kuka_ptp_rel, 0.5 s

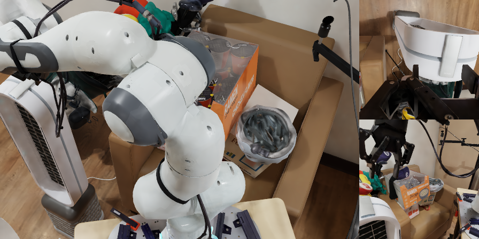R joints 3 -6 38 -121 7 129 69, 427 395 441, 16 18 -97, 50 83 24, 60. Camera -453 88 1306, 61 -9 -79, -14 -99 0

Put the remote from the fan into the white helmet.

PTP_REL {A1 0.36, A2 2.88, A3 0.82, A4 1.95, A5 -2.77, A6 1.16, A7 4.81}
GRIP(54.2)
